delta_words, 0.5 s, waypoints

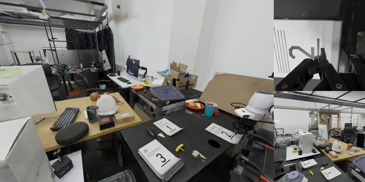R 732 579 617, -5 100 7, 58 9 -81, 35. Camera 615, 0 36 93, 100 0 0

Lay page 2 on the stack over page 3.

R right 1 down 15 away 2 tipaway 0 close 4
